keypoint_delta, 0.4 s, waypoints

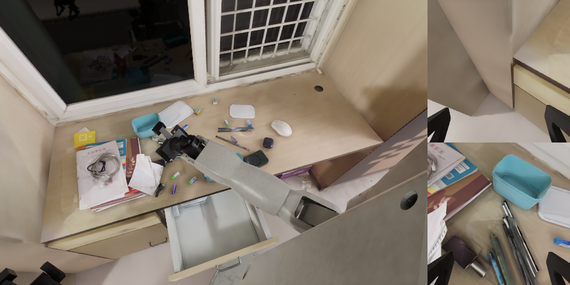R -192 722 466, -61 61 51, 55 -14 82, 90. L -512 712 -9, -69 60 39, 57 12 81, 89. Base. Head -57 58. Camera 871, 0 84 54, 100 0 0

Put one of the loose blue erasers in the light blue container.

R500504500502499504497500496 L500504500 B500500500
